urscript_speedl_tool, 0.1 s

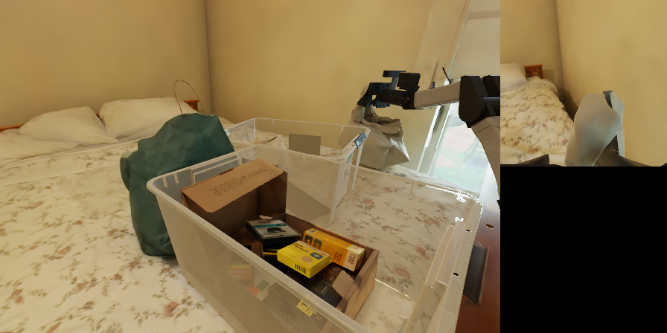R 523 187 1112, -35 0 94, 94 3 35, 74. Camera 423, 0 41 91, 100 0 0

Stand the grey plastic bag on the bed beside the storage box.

speedl(in_tool([0.044, -0.010, -0.058, -0.11, -0.08, -0.02]), a=5)
rq_move(0)
